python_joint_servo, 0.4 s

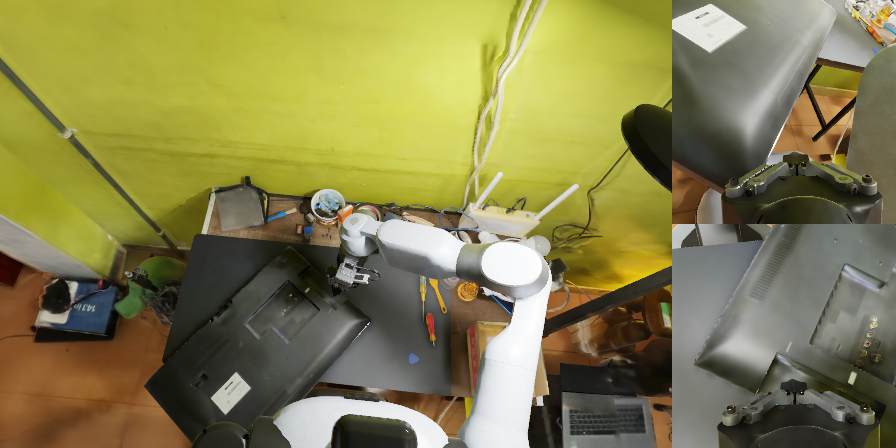R joints -143 -80 89 83 20 19 -60, 394 69 74, -24 19 -95, 20 97 15, 0. L joints 159 -85 -56 -113 -30 -17 53, -61 233 25, 60 -49 -63, -25 -86 44, 0. Camera 75 47 1252, 42 3 -91, 9 -100 1
right.servo_j([-2.493, -1.392, 1.561, 1.450, 0.352, 0.327, -1.043])
right.gripper.move(0.000)
left.servo_j([2.769, -1.488, -0.980, -1.968, -0.516, -0.297, 0.920])
left.gripper.move(0.000)

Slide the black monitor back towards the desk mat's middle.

right.servo_j([-2.514, -1.385, 1.572, 1.447, 0.335, 0.326, -1.042])
left.servo_j([2.758, -1.480, -0.971, -1.959, -0.513, -0.292, 0.911])
